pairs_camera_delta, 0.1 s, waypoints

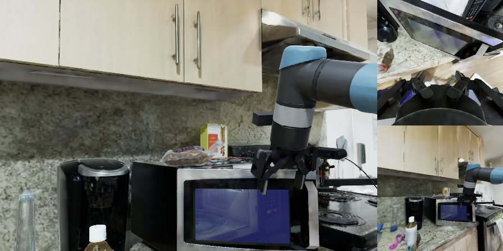R 206 139 593, -3 94 33, 96 -6 27, 85. Camera 373, -1 -100 6

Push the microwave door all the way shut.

position x=-12 y=+41 z=+49 rotation rx=+13.8 ry=+4.2 rz=+2.5
